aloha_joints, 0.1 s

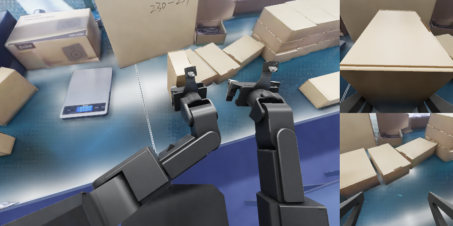R joints 2 4 -2 -112 -6 -1 42, 556 -225 128, 93 1 -37, 0 -100 -3, 99. L joints 18 8 -57 83 -18 70 -51, 558 -16 112, 91 24 -35, 25 -97 -1, 56. Torso joints 60. Base. Camera 217 24 517, 50 0 -87, 0 -100 0
[0.307, 0.139, -0.989, 1.456, -0.321, 1.224, -0.887, 0.56, 0.032, 0.073, -0.028, -1.960, -0.109, -0.015, 0.736, 0.99, 0.060, 0.000, 0.000, 0.000]

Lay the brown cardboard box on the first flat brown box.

[0.310, 0.138, -0.968, 1.492, -0.457, 1.178, -1.054, 0.16, 0.032, 0.073, -0.028, -1.960, -0.109, -0.015, 0.736, 0.99, 0.060, 0.000, 0.000, 0.000]
